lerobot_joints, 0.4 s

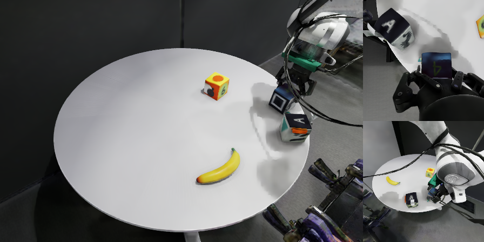R joints -22 62 -21 -80 42 118 31, 542 -348 48, 0 38 -92, 100 -3 -1, 84. Camera 215 473 679, 55 -45 -70, -64 -77 1
{"j1.pos": -22.4, "j2.pos": 62.0, "j3.pos": -20.7, "j4.pos": -80.2, "j5.pos": 41.6, "j6.pos": 118.2, "j7.pos": 30.9, "grip.pos": 100}

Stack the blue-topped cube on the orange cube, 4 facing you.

{"j1.pos": -22.7, "j2.pos": 61.8, "j3.pos": -20.5, "j4.pos": -80.4, "j5.pos": 41.9, "j6.pos": 118.1, "j7.pos": 30.4, "grip.pos": 52}
